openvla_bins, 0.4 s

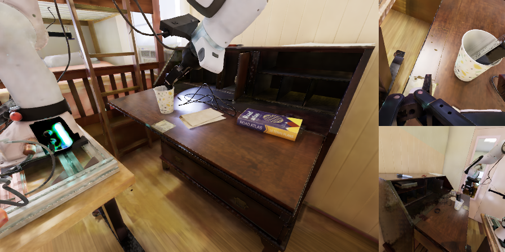R -58 -162 546, -58 34 75, 48 -60 64, 77. Camera 273, -2 -88 -48

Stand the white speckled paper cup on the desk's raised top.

125 155 146 143 149 179 234
